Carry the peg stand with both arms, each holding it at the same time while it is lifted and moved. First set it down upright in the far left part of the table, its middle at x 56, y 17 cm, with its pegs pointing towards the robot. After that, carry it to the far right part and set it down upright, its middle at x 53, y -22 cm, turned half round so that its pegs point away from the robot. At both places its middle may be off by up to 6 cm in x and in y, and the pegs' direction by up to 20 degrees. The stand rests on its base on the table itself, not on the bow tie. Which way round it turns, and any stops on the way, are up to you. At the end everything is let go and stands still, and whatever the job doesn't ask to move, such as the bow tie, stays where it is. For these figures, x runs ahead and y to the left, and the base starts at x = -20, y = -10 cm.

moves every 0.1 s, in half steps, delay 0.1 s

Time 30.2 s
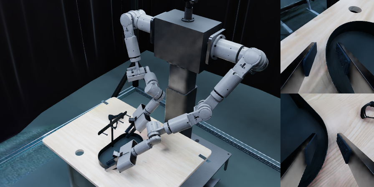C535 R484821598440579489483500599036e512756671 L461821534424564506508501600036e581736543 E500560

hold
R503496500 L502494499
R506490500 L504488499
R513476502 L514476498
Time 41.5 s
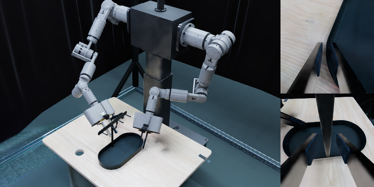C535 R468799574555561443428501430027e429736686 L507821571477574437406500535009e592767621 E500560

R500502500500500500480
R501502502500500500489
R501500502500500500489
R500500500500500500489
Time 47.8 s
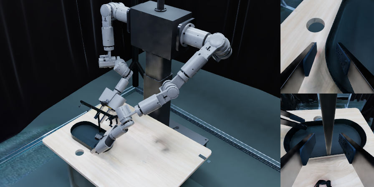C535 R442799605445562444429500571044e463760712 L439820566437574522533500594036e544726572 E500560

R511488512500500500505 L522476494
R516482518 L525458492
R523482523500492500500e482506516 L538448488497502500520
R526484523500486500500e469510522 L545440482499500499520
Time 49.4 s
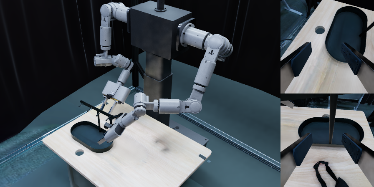C535 R452793613455562436418500557056e454763721 L453796562437574522534501594056e571737556 E500560

hold
hold
hold
hold
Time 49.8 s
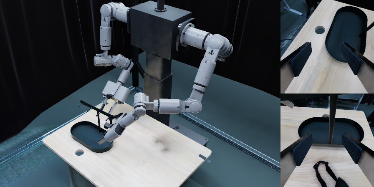C535 R452793613455562436418500557056e454763721 L453796562437574522534500594056e571737556 E500560

hold
hold
hold
hold
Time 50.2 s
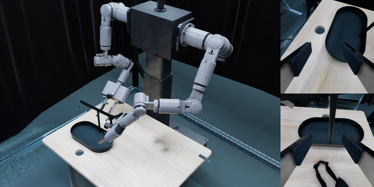C535 R452793613455562436418500557056e454763721 L453796562437574522534500594056e571737556 E500560

done
